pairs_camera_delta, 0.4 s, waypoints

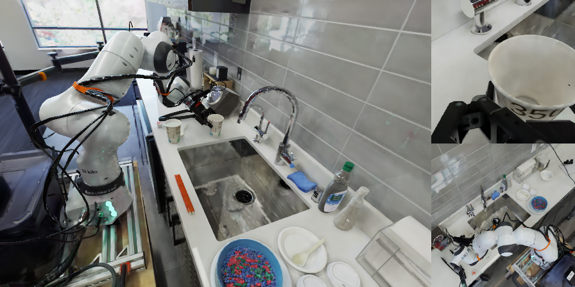R 0 -110 1202, 74 67 -8, -50 47 -73, 78. Camera 657, 5 -83 -56

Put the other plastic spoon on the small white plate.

position x=-9 y=+14 z=+11 rotation rx=+0.0 ry=-0.3 rz=+0.5 grip=+10
